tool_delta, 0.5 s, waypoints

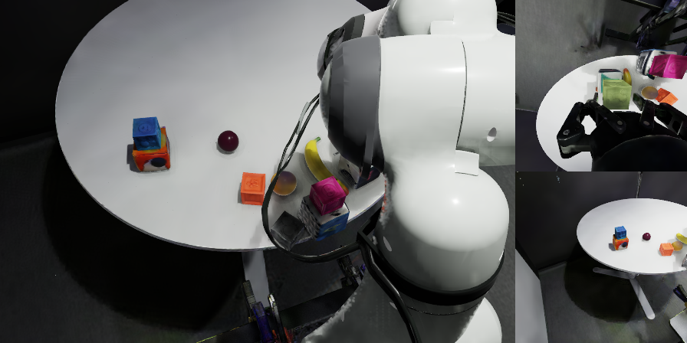R 245 859 656, -1 100 0, -85 -1 -53, 81. Camera 1025, 0 84 54, 100 0 0

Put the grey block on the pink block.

R513560458501500527499
